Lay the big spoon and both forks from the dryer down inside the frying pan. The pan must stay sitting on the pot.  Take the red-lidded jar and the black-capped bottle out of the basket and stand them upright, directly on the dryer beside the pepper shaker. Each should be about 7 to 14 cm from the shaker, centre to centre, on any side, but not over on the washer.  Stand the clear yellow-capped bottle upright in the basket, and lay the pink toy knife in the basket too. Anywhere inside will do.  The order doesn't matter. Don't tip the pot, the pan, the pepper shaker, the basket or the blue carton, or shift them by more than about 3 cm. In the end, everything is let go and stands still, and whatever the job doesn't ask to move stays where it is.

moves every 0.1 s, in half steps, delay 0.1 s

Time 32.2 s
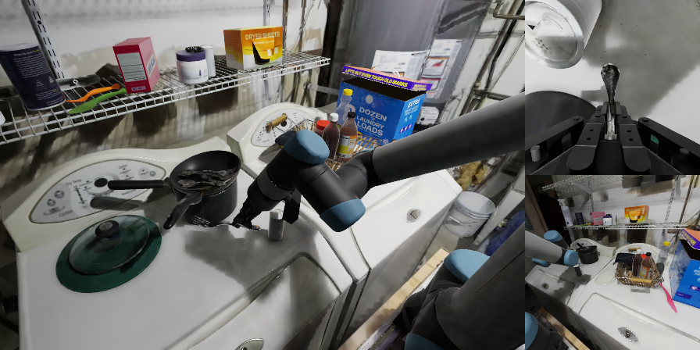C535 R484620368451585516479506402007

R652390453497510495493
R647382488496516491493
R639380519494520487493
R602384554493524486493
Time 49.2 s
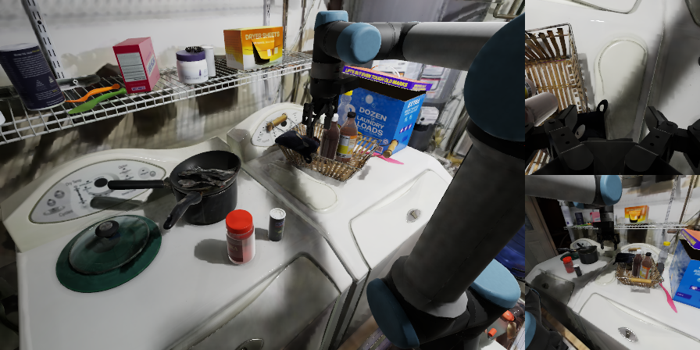C535 R542587430504600495429499430077

R660448686502486504489
R654452677502486504485
R645458668502486504488
R627470648503484505490
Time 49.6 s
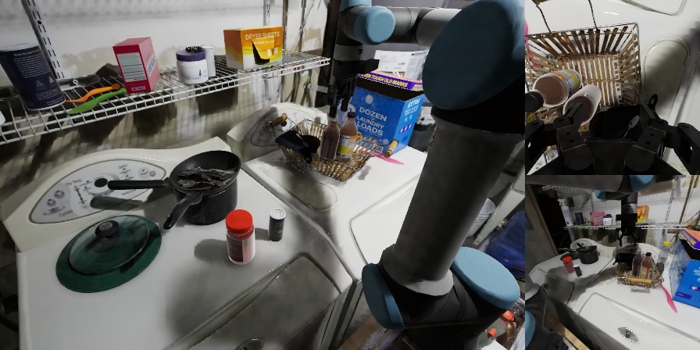C535 R561580452503600497433500426065

R611480629504482505492
R583498598504480505500
R560514571505478506500
R536518545504484505500
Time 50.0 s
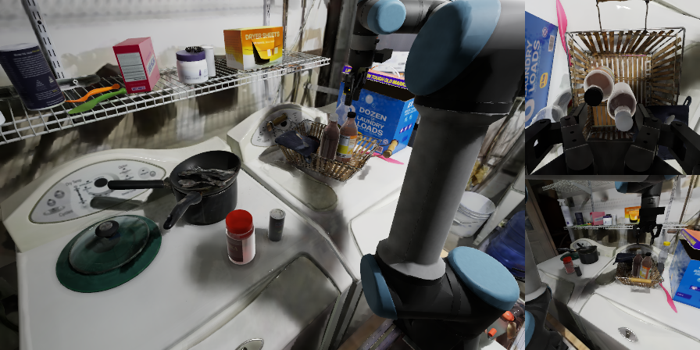C535 R575577468501600499439500421056

R520516528502488504500
R509512515501494502500
R504508509
R503506505
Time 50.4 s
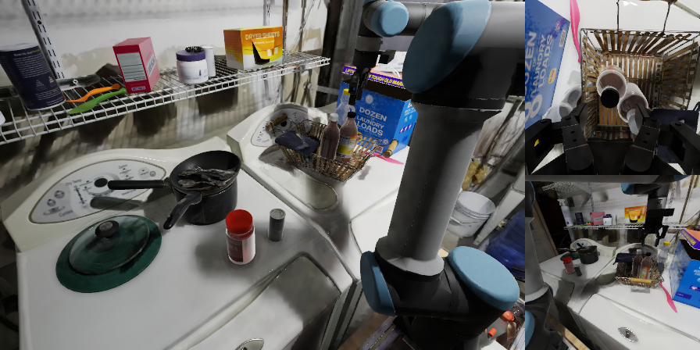C535 R578578472500600500443500418056

R500506504
R499504503
R499504503
hold
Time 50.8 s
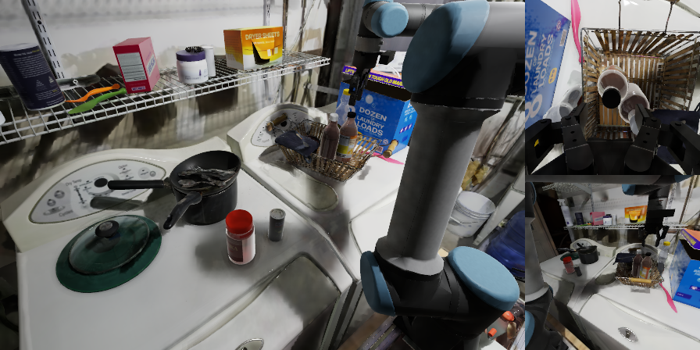C535 R579579473500600500444500417056

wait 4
R501512497
R501524497
R504542498
R504556498
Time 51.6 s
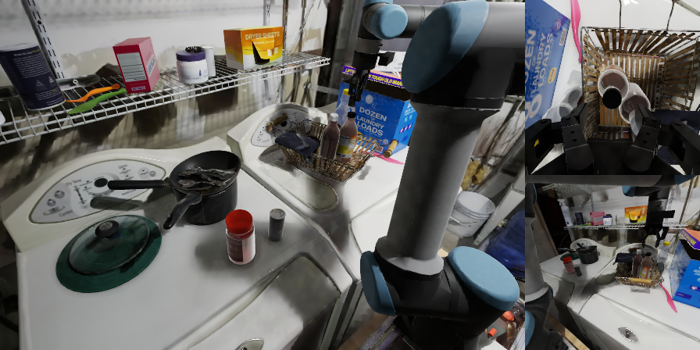C535 R579580473500600500444500417056

R504560498
R501562497
R501556497
R501548497
